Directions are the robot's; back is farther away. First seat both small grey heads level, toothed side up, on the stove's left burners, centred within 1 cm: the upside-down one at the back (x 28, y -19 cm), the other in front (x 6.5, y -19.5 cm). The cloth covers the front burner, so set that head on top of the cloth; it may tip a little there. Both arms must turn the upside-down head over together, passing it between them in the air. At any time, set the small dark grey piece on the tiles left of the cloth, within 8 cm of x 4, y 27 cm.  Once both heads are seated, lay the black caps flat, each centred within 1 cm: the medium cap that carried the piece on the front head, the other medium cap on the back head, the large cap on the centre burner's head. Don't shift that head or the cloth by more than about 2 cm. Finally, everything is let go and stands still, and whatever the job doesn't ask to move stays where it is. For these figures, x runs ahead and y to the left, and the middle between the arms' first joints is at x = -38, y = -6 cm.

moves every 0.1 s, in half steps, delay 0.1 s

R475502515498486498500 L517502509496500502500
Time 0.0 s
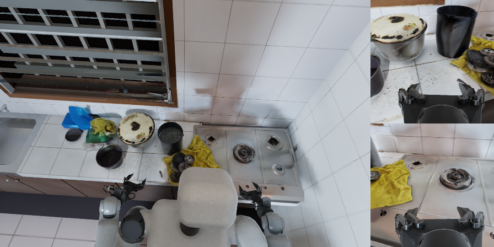C556 R590817350485560578598500519090e597748201 L426815361530558576593498464089e414773218

R450502531498470494500 L533502518492500502500
R436500544498462492500 L547496525494502502500
R436502544498462492500 L545496526494502504500e410474543
R434500546498462492500 L545498524492502504500e357428558
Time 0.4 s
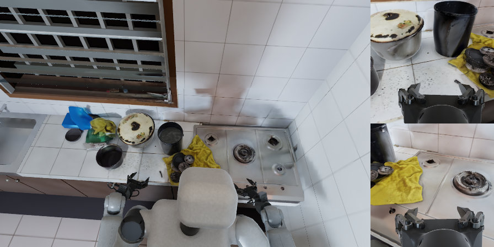C556 R579817356470563572592498540090e610749211 L433815366527562574594498466089e405773225

R436502544498462492500e604486602 L547508513488506505500
R434500546498462494500e602476615 L549508513490504505500
R434504542498462492500 L545506518490502505500e399448602
R434504544498460492500 L549502517490504505500e412456611
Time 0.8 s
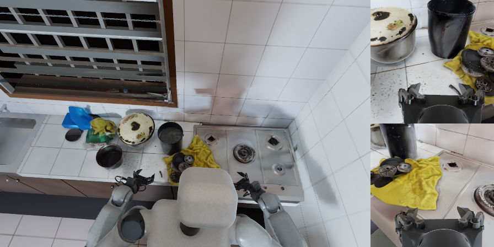C556 R566818364457566561579495561090e627746231 L441817369526568568594498466089e383763240

R434502542498460492500 L545502518492504504500
R438502543497462490500 L547500517492504504500
R438502541497462490500e556408673 L547502515492502504500e458482614
R440502543497460490500 L547500515494502504500
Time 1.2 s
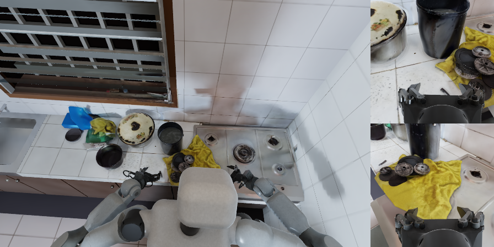C556 R553818372445568548561494579090e639736260 L450817373525573563594499465089e371758262

R440508539497460488500 L549500511492502504500
R442512539495460488500 L551500511492502504500e490504605
R440512535495460488500 L549498511492504504500e496502602
R440512537495462488500 L546502507492502504500
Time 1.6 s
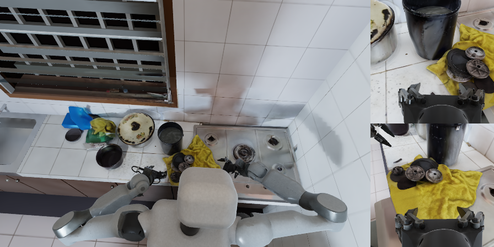C556 R542819380438572531538493592090e639717294 L460818374523578558593499464089e369760282

R436510536497462490500 L546500507494502504500
R436510538497462490500 L552500501492502502500e521520583
R436510540495462490500 L548500499492502504500e525520581
R436508542498462492500 L548500499494502504500
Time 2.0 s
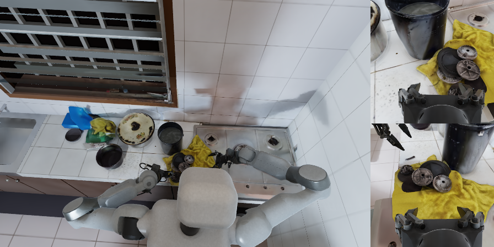C556 R530820386437576512513495599090e628708319 L468818374521582553593500464089e373764298

R436508542498462492500 L550502497492502502500
R459508524498478494500 L530500498e519506547
R461506524500482496500 L524498503496500502500
R463506520498478496500 L524502499
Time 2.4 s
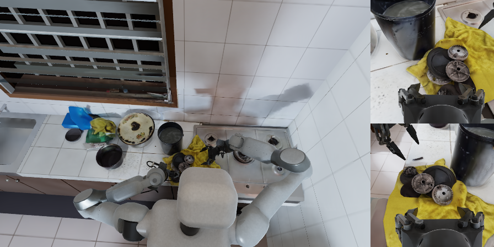C556 R521821392438579499494496600090e615706335 L475818373519585550593500464089e378768310

R459506526498478496500 L532502498496502502500e523502549
R473504518500488498500 L516502499e504478542
R479504513500490498500 L512498503
R481504511498488498500 L514500499498500500500
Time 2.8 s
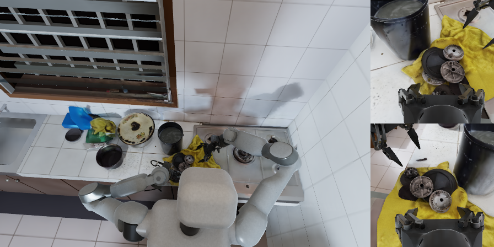C556 R516821395440580492483497599090e608707342 L480819373519586548593501463089e381768317

R477502513500488498500 L516502497496500500500e508484534
R481504511500490498500 L510500501e504474536
R484502507500492498500 L506500502
R486504509500494498500 L506502500498500502500
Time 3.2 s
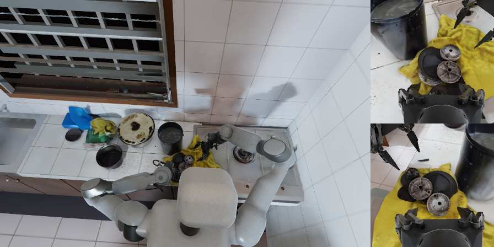C556 R512821398442581488476498597090e603708346 L482819372519586547593500463089e382765322

R486502507498494498500 L508500500e506478530
R486502507498494498500 L510498501e502468534
R486502507500494500500 L504500504498500502500
R490502503
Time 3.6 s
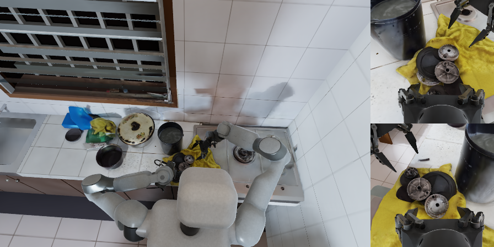C556 R510821399443581485472499596090e599708348 L484819372518587545593500463089e383763326

R496502500
hold
hold
R488522497494504496500
R478540493486508495500
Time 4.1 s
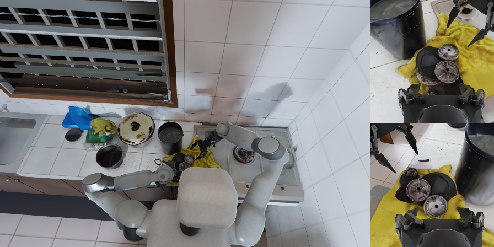C556 R509822399444581484473500596090e597710350 L484819372518587545593500463089e383762327

R471550490484508495500
R473552491486506495500
R479544491492504496500
R486538493
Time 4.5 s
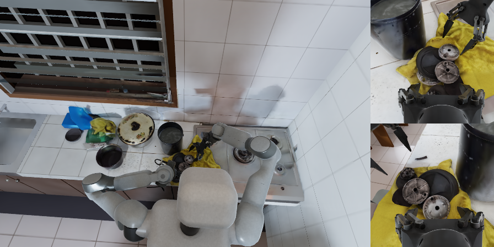C556 R505832398446581479478510597090e592715354 L484819372518588545593500463089e383762327

R492530494
R494526496
R496514496500500500460
R498506498500500500460
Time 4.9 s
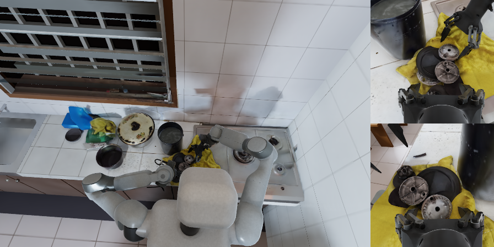C556 R503836397445581479478510597081e590718355 L484819372518588545593500463089e383762327

R500502500500500500460
R500502500500500500460
R500502500500500500460
R500500500500500500460
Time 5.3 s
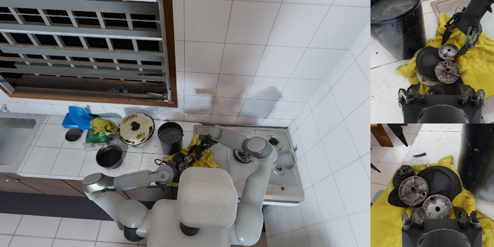C556 R503836397445581479478510597071e590718355 L484819372518588545593500463089e383762327

R500490500
R502478502
R510460503
R516446505
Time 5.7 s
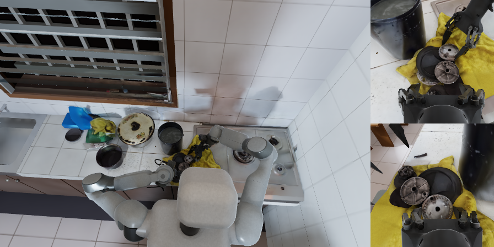C556 R504834396446581479478511597071e591716354 L484819372518588545593500463089e383762327

R528444502
R536446498
R526466499
R512484501
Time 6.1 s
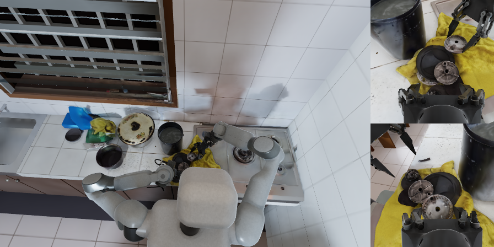C556 R509824396445581479478510597071e595711351 L484819372518588545593500463089e383762327

R504496500
hold
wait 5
R528502490502500498490 L513508509
R555504483506500496490 L523518517500496500500
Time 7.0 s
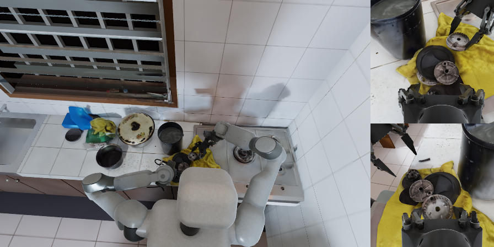C556 R511824395446582479478510597071e598710349 L485819373518588545593500463089e385763328

R571502482508500496490 L527524523
R571500480508500498490 L527526523500496500500e524486541
R571500480508502498490 L523530521500494500500e522476543
R571502480508502498490 L519526525
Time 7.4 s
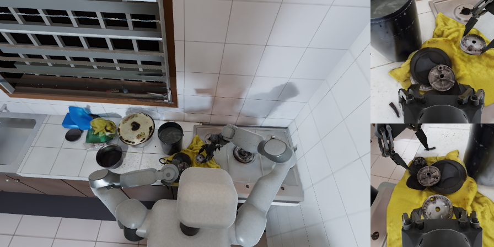C556 R523825392449584483477506597071e605707344 L490824376517587545594500465089e389764333

R571502480510502497490 L517532519
R569504480508502496490 L515534519500496500500
R563518480506500498490 L509536512e511488519
R557530485506500498490 L506534508e505480520
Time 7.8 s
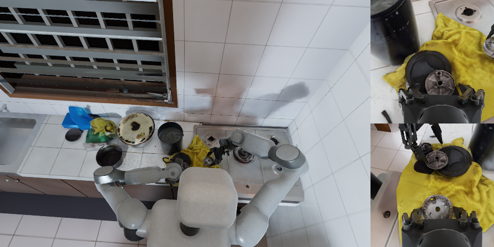C556 R537827388451586488478501597071e614705336 L493830380516587546595500467089e393764337

R537546488 L499526510
R514552491 L500522508
R502548496 L500520506
R500540498e499528510 L502520504e502490508
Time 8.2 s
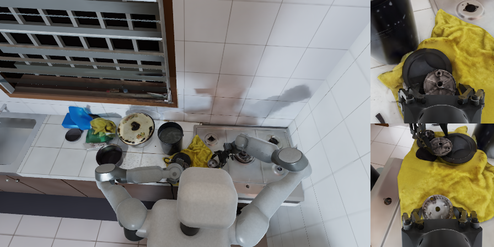C556 R543835386452587490478499598071e617708334 L494835382515587546595500468089e394762340

R500522500500500500514e502520504 L500512500500500500460e500488508
R498508500500500502512 L500502502500500500460
R500504500500502500510 L500500502500500498460
L500500502500500498460
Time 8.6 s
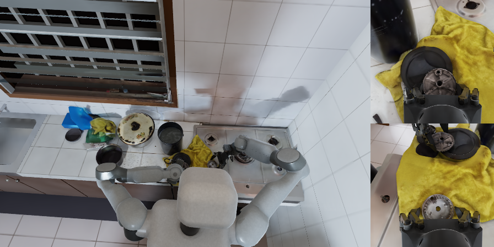C556 R543838386452587490478499598080e617710335 L494836382516587546595500467074e395761341

L498500502500500500460
L498500500500498500460
hold
R500488500 L502488500
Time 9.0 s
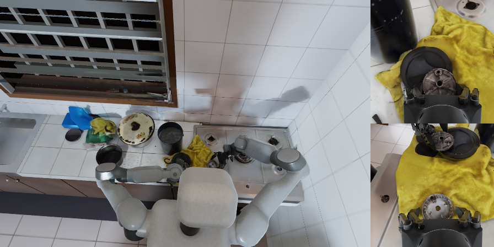C556 R543838386452587491478499598081e617710335 L494836382516587546595500468075e395761341

R500476500 L502476500
R504456502 L504458500
R506442504 L506448500
R512436503 L512442495e505466522
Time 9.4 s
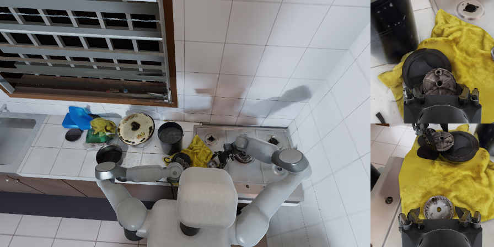C556 R544832386452587490478499598081e619707332 L494830382515588545595500468075e395758342

R518434503 L516440493e510460528
R512458503 L512460495
R506484504 L506484498
hold
